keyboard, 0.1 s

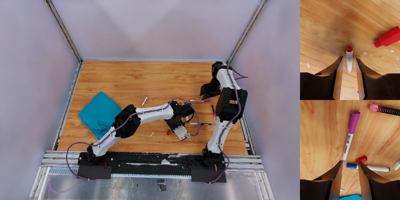R 326 902 556, 0 100 1, 19 1 -98, 28. L 115 953 407, 9 99 6, -86 11 -51, 23. Camera 970, -1 86 51, 100 1 0

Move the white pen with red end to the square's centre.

R> a2 r1 s4 i1 q8 L> x1
